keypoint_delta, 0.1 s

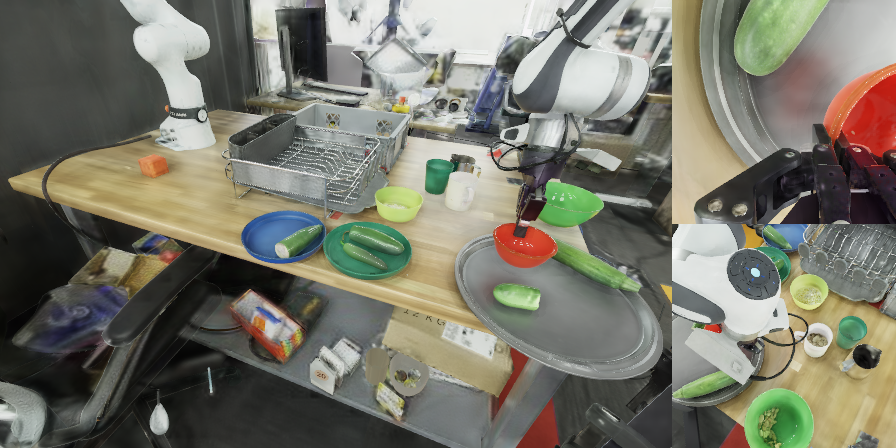R 389 372 552, -10 95 -29, -35 -30 -89, 6. Camera 436, 1 55 83, 100 -2 0

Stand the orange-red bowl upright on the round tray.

R499518502497497495502501505
